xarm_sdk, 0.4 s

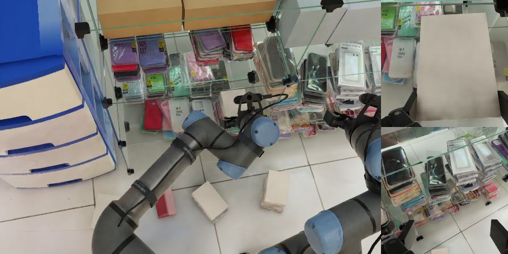R 316 -504 664, 60 -30 -75, -45 -90 0, 88. L 488 -296 348, 53 0 -85, 0 -100 0, 88. Camera -3 -5 1527, 38 -10 -92, -16 -99 4
right.set_servo_cartesian([316.2, -504.2, 663.9, 179.8, -41.8, -26.4])
right.set_gripper_position(850)
left.set_servo_cartesian([488.4, -295.9, 348.3, -179.9, -32.0, -0.3])
left.set_gripper_position(850)

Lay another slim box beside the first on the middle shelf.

right.set_servo_cartesian([315.9, -504.3, 663.8, 179.8, -41.8, -26.4])
left.set_servo_cartesian([426.9, -294.7, 388.9, -180.1, -32.1, -0.3])
